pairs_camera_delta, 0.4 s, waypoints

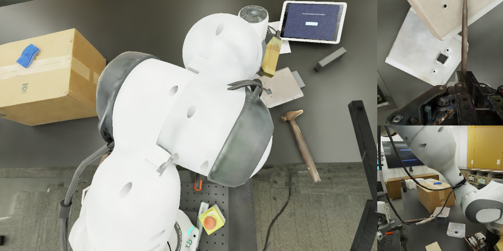R 223 -194 849, 16 27 95, -31 93 -21, 10. Camera 954, -20 -28 -94

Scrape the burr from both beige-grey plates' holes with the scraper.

position x=+2 y=+1 z=-1 rotation rx=-0.1 ry=-1.0 rz=-0.8 grip=-9
